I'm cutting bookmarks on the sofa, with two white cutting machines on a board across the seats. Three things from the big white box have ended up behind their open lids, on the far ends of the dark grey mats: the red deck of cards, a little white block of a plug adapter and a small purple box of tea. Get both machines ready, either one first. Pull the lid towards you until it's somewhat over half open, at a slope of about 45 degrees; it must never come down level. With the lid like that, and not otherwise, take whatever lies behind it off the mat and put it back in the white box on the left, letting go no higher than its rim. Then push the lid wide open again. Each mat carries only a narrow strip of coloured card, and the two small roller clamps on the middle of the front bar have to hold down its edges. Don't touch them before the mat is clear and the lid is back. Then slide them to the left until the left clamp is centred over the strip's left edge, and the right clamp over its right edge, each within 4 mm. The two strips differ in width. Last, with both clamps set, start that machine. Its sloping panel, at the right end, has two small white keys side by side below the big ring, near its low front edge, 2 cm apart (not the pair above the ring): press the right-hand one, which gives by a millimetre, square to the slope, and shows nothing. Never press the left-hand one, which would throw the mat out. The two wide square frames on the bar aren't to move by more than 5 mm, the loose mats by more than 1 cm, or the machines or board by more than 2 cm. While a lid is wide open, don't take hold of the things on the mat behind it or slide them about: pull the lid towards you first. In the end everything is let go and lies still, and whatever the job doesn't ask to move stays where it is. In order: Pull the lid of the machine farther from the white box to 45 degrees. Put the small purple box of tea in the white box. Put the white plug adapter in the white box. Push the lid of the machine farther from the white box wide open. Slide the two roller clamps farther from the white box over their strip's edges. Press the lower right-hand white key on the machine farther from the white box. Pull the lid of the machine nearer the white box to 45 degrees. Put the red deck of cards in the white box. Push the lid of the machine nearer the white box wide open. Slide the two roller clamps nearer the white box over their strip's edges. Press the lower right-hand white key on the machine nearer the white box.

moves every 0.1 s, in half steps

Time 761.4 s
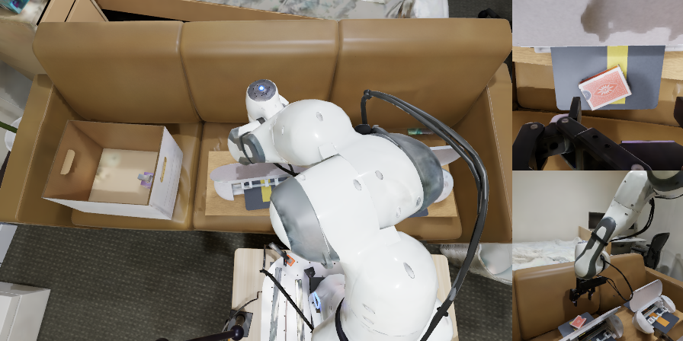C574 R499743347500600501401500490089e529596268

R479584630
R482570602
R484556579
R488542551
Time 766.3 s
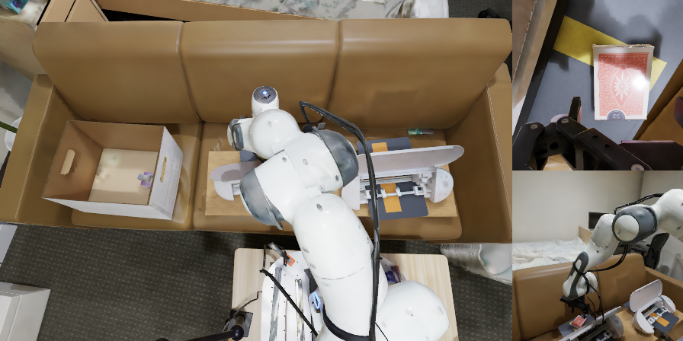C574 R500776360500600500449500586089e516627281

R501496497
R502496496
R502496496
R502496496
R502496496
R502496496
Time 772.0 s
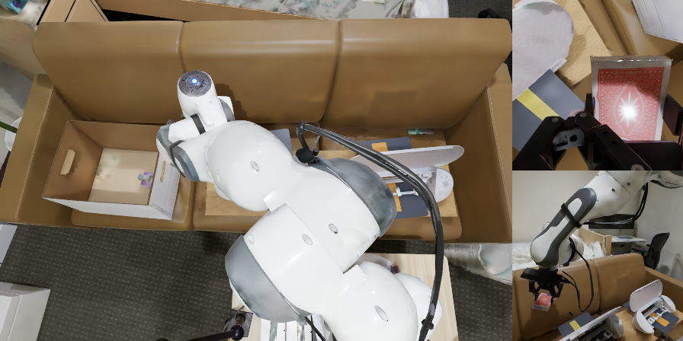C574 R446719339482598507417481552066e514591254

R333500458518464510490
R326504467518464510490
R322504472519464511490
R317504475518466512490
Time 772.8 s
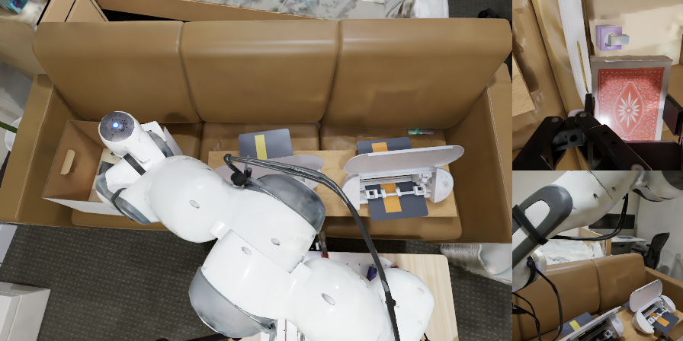C574 R396718319470595509407469520066e498602250

R341532490516470514490
R366556503515474512490
R400598522510484508490
R417632534508494505490
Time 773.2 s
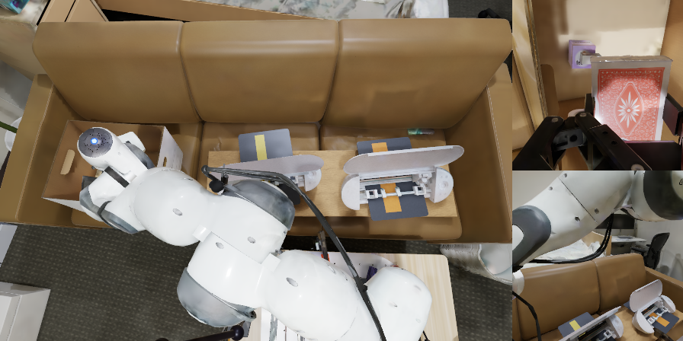C574 R380726314467594509406466509066e490615251

R432652542508498505490
R438660544509498506490
R442640542509498506490
R443616541510498508490
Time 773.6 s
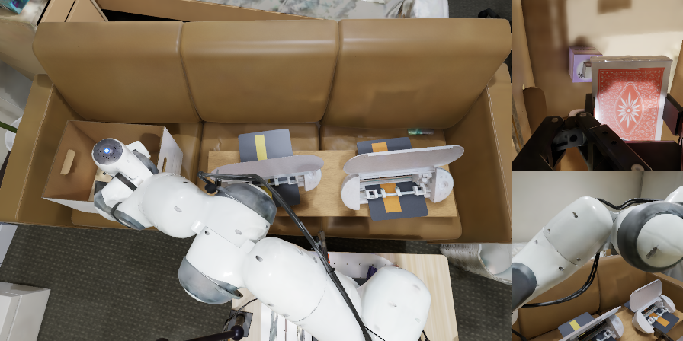C574 R375748315468594508406467509066e484634254

R448580538510498508490
R455556534510500508490
R466530529509500506490
R476512525508500505490
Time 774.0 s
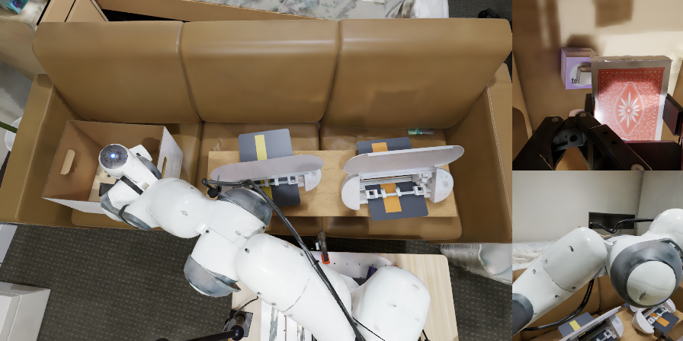C574 R371757317466594509407465508066e482647254

R482502524507500503490
R488498522507500503490
R490500521
R493502519
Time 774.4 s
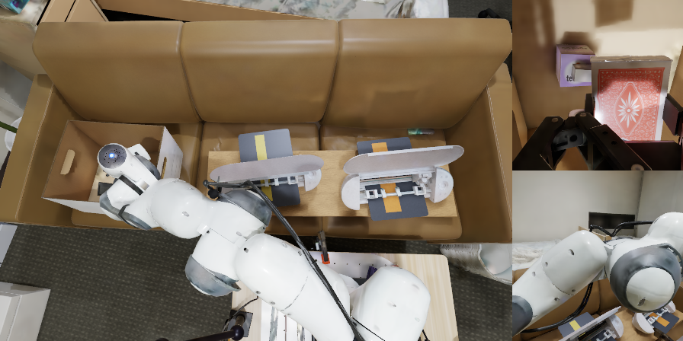C574 R369757318465593510407465507066e482649254

R495506515
R497506509
R497502507
R498500504
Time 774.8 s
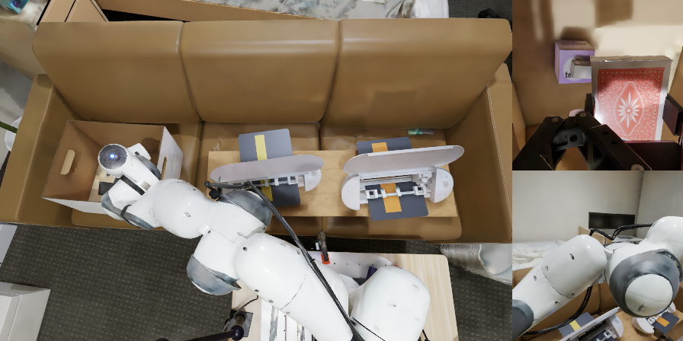C574 R369758320465593512407464507066e482652254

R498496504
R499496503
hold
hold
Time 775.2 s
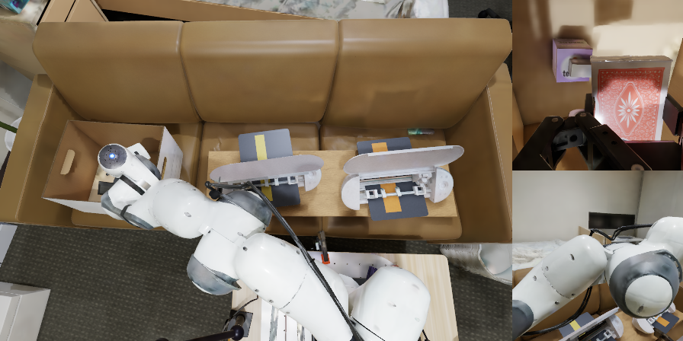C574 R368757320465593512407464507066e482652255

hold
hold
hold
R503502498497500499523
R503502498497500499523
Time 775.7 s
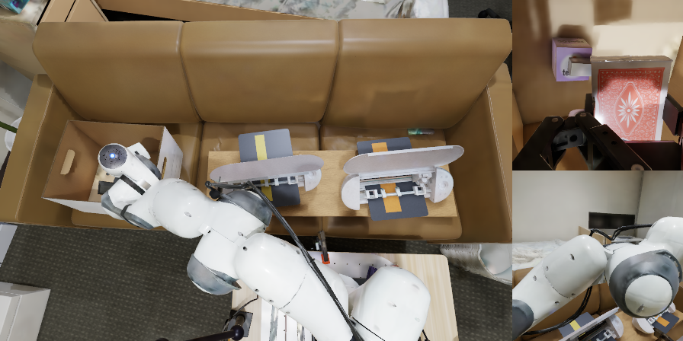C574 R368757320464593512407463507069e482652255

R502502496497500499523
R501500494497500499516
R501502494497500499507
R501502494
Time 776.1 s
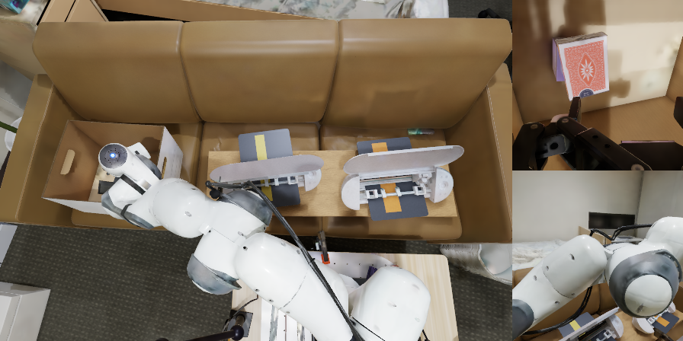C574 R369757320464593512407463507089e482652255

R501502494
R502502496
hold
hold
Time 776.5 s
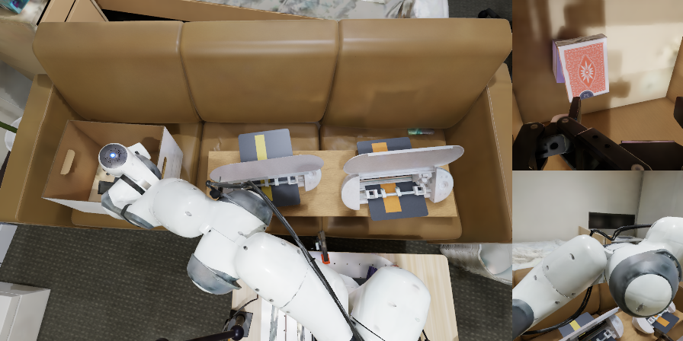C574 R369757320464593512407464508089e483652255

hold
hold
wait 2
R512450497
R523402495
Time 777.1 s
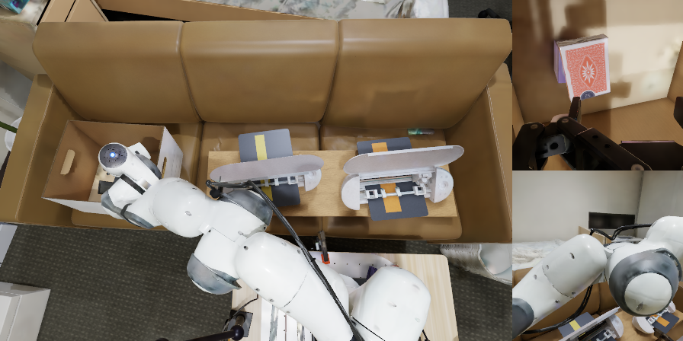C574 R369756320465593511407464508089e483649255

R537346491
R552306485
R567304478
R579318471
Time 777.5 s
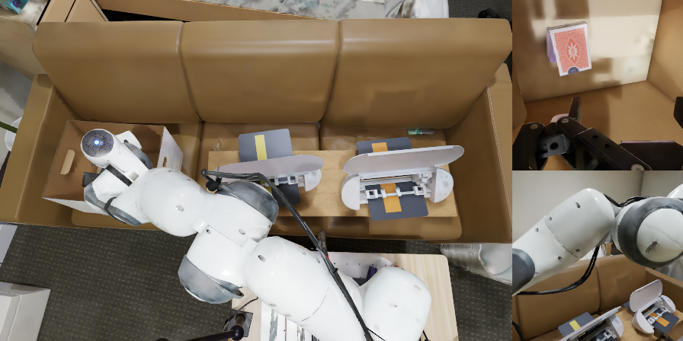C574 R371731321463592513408462508089e486628254

R604372462497496492500
R621418458496494491500
R653470454496490486500
R678500452496488483500
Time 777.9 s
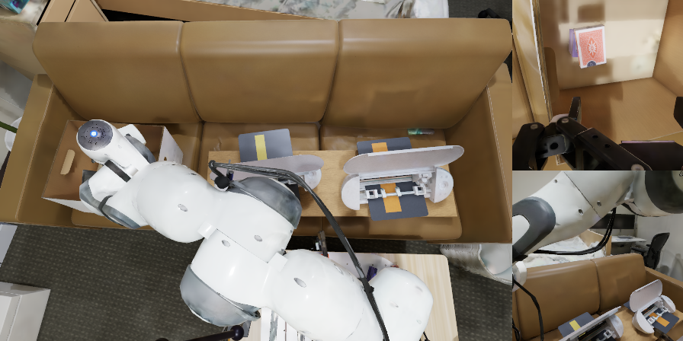C574 R386719317468594510406467507089e494608251

R697512452496488483500
R706512451496488483500
R706504451497488485500
R702498451497488485500
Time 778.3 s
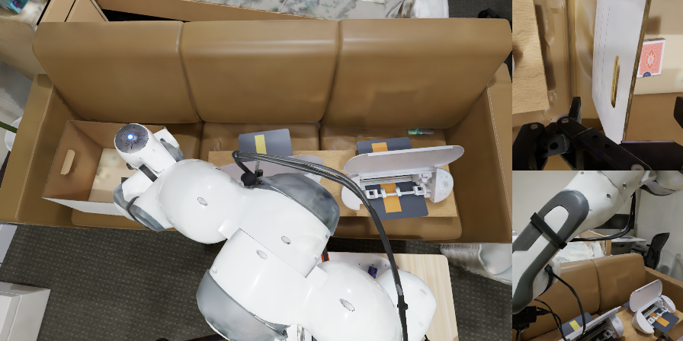C574 R414724311478597505402478503089e504595249

R697494452499488487500
R691492453500488488500
R688492455500488488500
R687492458501488487500
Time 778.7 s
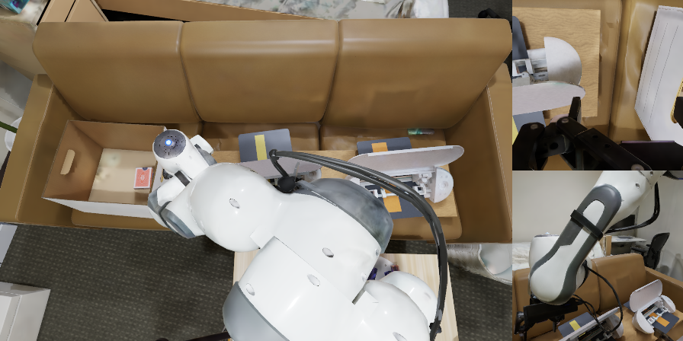C574 R442727304488599501401488498089e514585245

R685492462501488487500
R684494465502488489500
R683498470504486488500
R683502475503486486500
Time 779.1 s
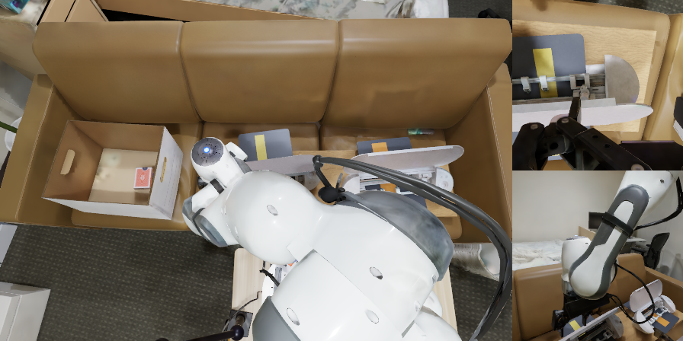C574 R470730297496600498400496493089e523579241

R672530487504488488500
R660554497505490492500
R626578511506492498500
R600596522507496503500
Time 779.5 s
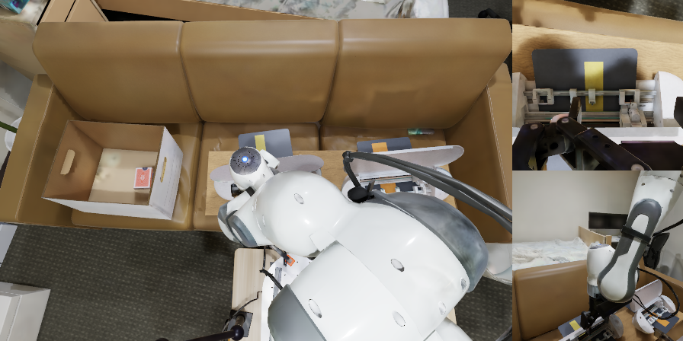C574 R494738294502600497401501490089e527579243

R570596531507496503500
R550594534505498504500
R529574534505498504500
R517556534505498504500
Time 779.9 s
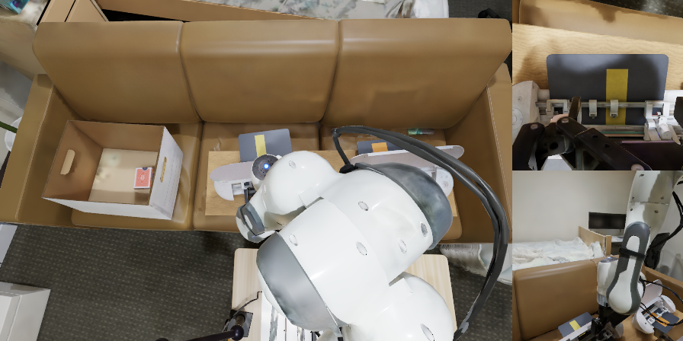C574 R504751294502600497401502489089e525585253

R504532536505498504500
R494516535505498504500
R491506534505500504500
R490500533506500506500
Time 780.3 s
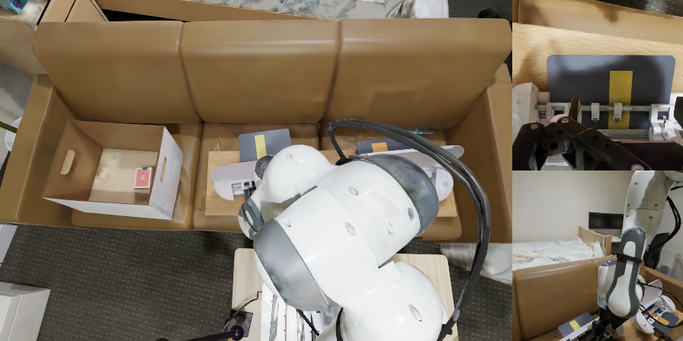C574 R505754295502600497401501489089e524588257

R492500531505500504500
R493500530505500504500
R497502525
R498502516
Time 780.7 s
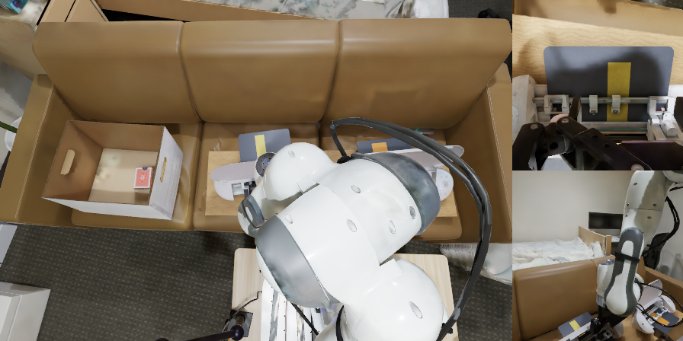C574 R504754298500600499401500489089e524588258

R498504508
R498502501
hold
hold
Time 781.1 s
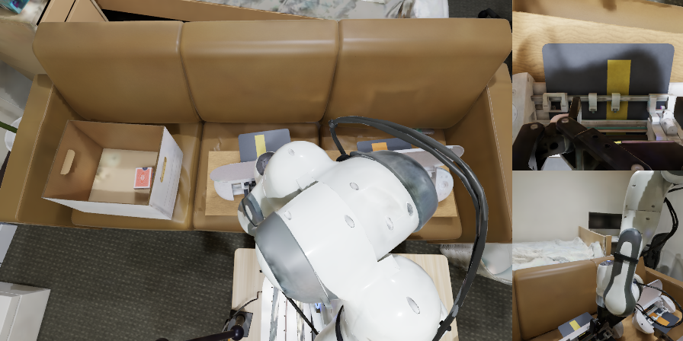C574 R504754299500600499401500489089e524589258

hold
hold
R496478538502500499460
R492458576502500499460
R491436604500500500460
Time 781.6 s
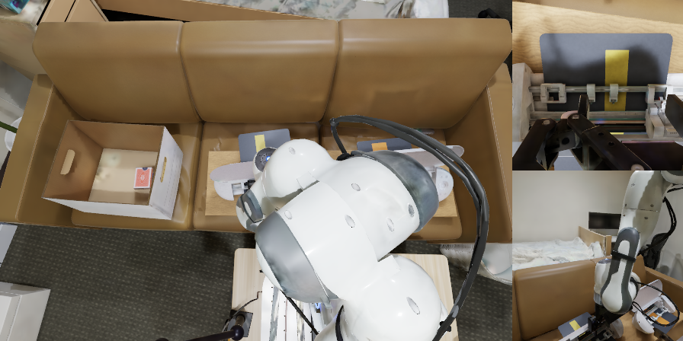C574 R502752304499600500401499489070e525588258

R492418612499500498460
R494428616499500498464
R494442623499498498474
R498468611498498497485
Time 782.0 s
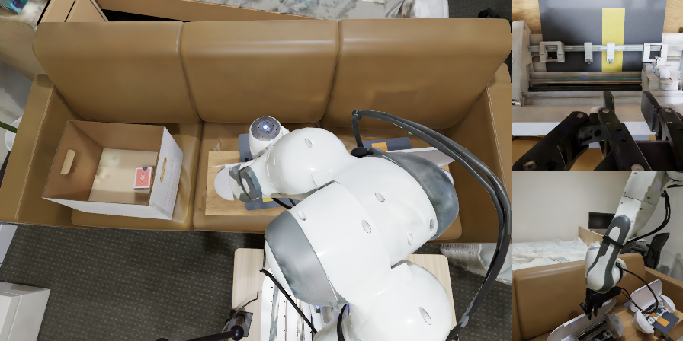C574 R500743321498600501401498489031e527587258

R501488597
R500510585
R499522579
R499524572
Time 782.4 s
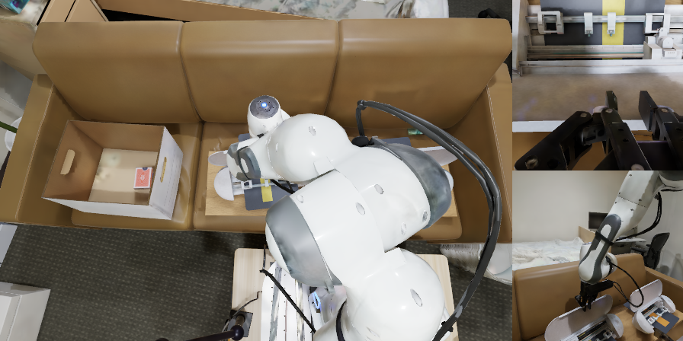C574 R499742333498600500401498489029e528590262

R499522565
R503514538
R507508515
R516512485502498496500
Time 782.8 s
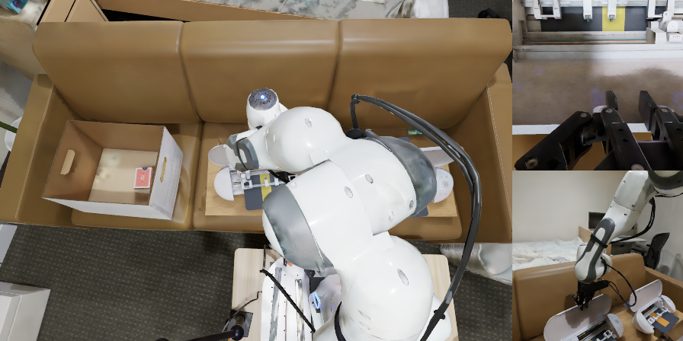C574 R498744338498600500401498489029e527593266

R523516462505498497500
R538534423512498497500
R551550387517498496500
R558576375519498497500
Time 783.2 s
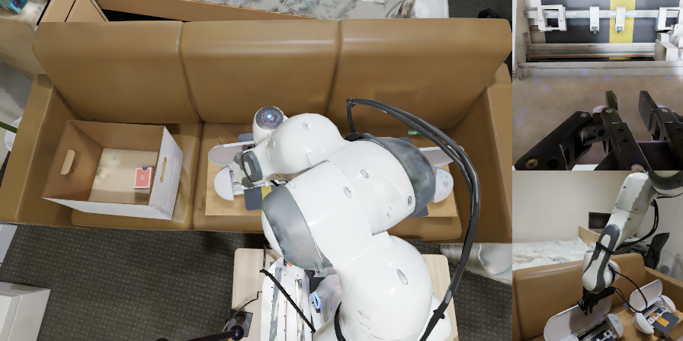C574 R502751330497600506401498489029e526595266

R560596376521498499500
R552614412521500499500
R544628443518502498500
R525622479511502498500
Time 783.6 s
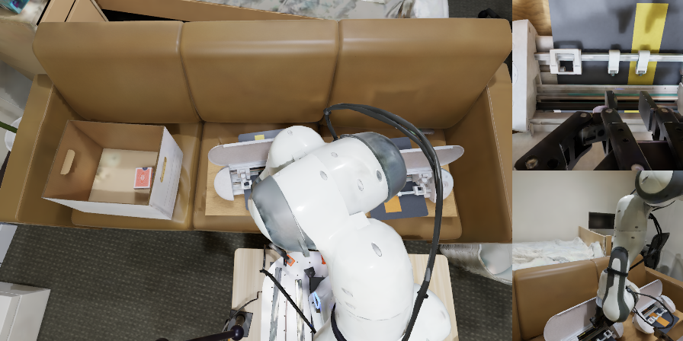C574 R510767316497599516401499487029e522603272

R509614503
R497588521
R491566530
R492538524
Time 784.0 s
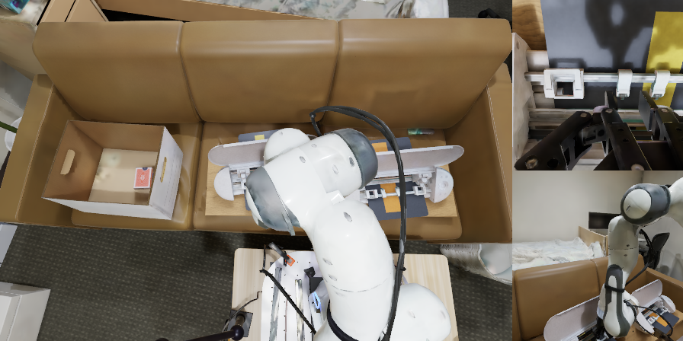C574 R511780317498599517401500487029e519616279

R495520518
R498506511
R499502506
hold
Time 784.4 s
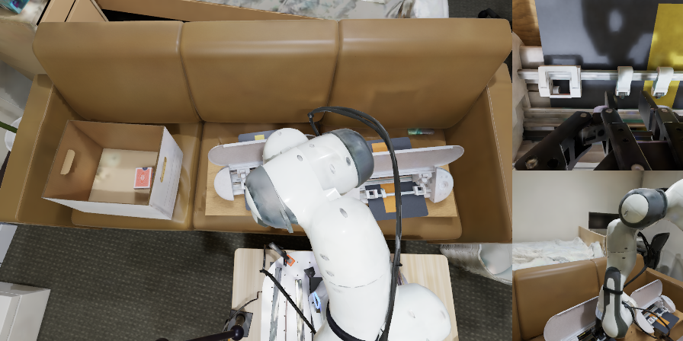C574 R511781318497598517401500488029e519618280

hold
hold
hold
hold
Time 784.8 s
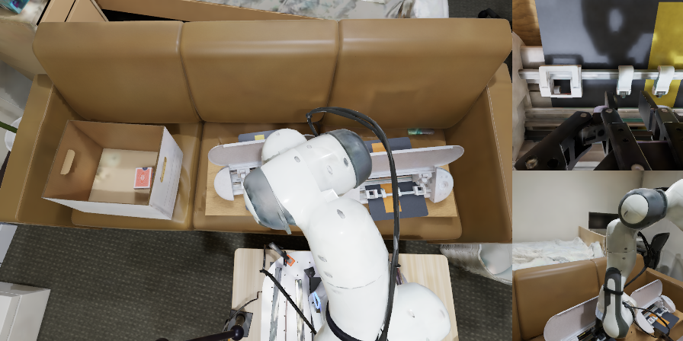C574 R511781318498598518401500488029e518618279

hold
hold
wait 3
R499520506
R498540508
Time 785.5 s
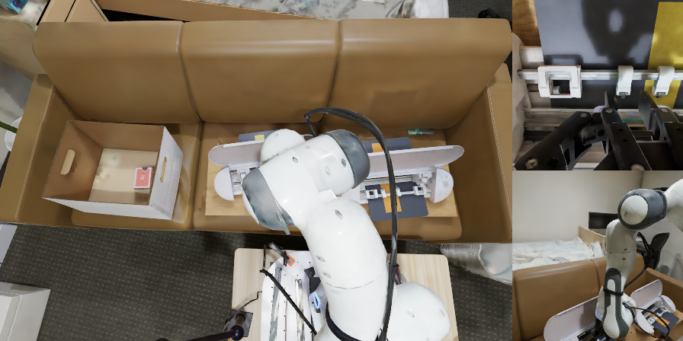C574 R510782319498598518401500488029e517619279

R498548508
R500548507
R499530506
R498512504
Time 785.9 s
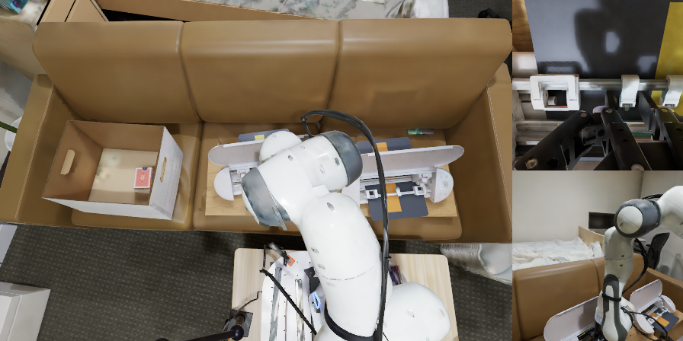C574 R511788319498598518401501488029e517624281

R495502503
R492496503
R477496498
R463496495
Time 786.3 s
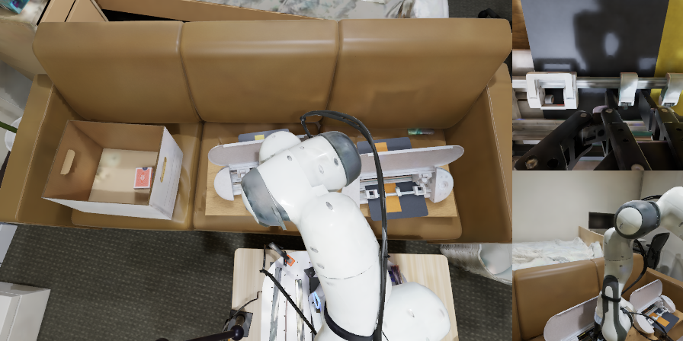C574 R509788320498598518401500488029e516625281

R457498492
R454498491
R464498492
R471498492
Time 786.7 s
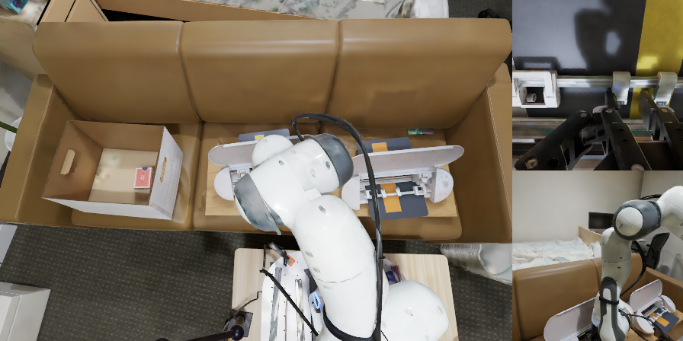C574 R505788319498598519401500488029e513625280

R477498494
R484498494
R487498494
R487498494
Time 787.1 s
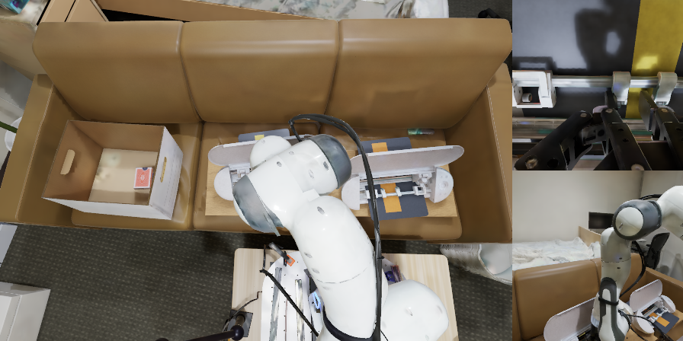C574 R504788319498598519401500488029e512625279

R487498494
R487498494
R488498493
R491498494
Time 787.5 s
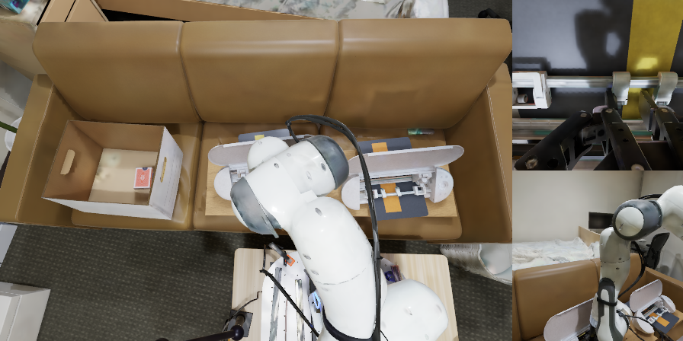C574 R503788319498598518401501489029e511625279

R497498495
R500498496
R502498496
R502498496
R502498496
R502498496
R503498498
R503498498
R503498498
R503498498
R511496498
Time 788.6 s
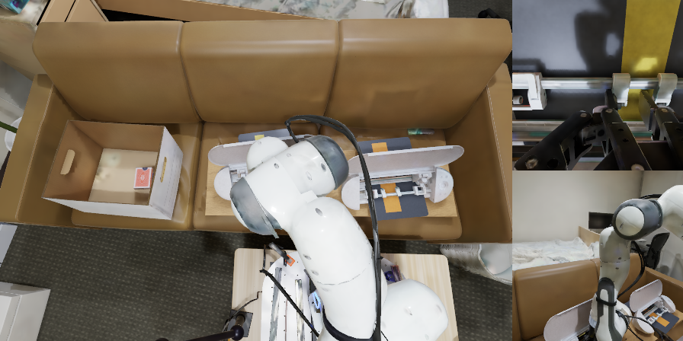C574 R502788319498598518401500488029e511625278

R517494501
R516490502
R514484503
R514460500
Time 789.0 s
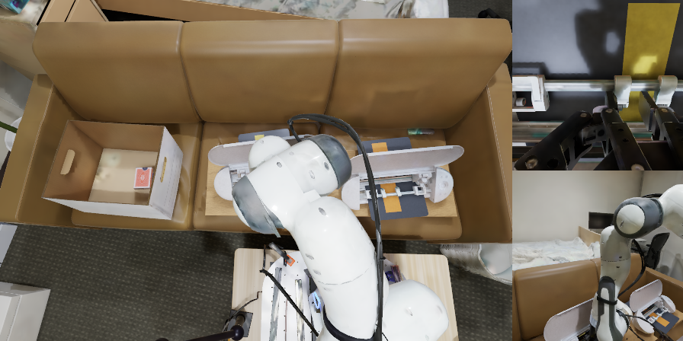C574 R503787318498599517401500488029e513623278

R512436497
R528422489492500498500
R545418478486500497500
R566422469479500497500
